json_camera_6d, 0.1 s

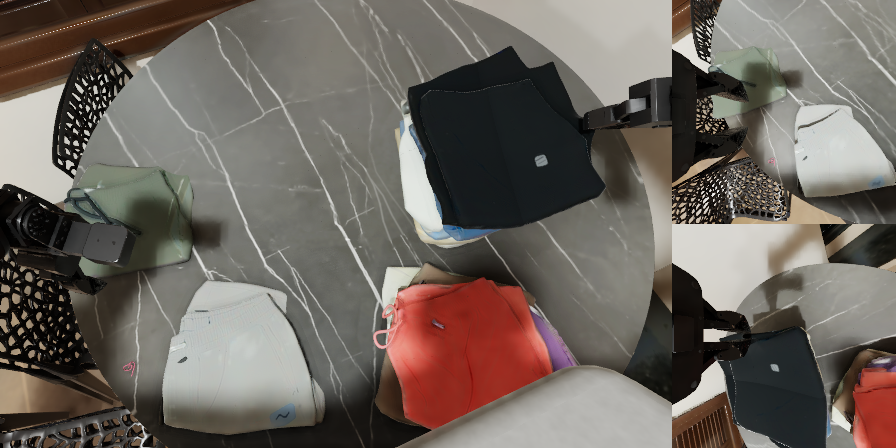R 411 -160 705, -12 -3 99, -99 6 -12, 9. L -382 71 733, 2 33 94, -16 93 -32, 46. Camera 844, 0 -42 -91
{"right": {"position": [0.411, -0.160, 0.705], "rotation": [0.055, 0.998, 0.033, -0.991, 0.058, -0.123], "gripper": 0.009}, "left": {"position": [-0.382, 0.071, 0.733], "rotation": [0.986, 0.147, -0.072, -0.163, 0.933, -0.320], "gripper": 0.046}}

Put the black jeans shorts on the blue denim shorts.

{"right": {"position": [0.430, -0.152, 0.727], "rotation": [0.087, 0.994, 0.069, -0.987, 0.095, -0.128], "gripper": 0.000}, "left": {"position": [-0.382, 0.071, 0.733], "rotation": [0.986, 0.148, -0.072, -0.163, 0.934, -0.319], "gripper": 0.046}}
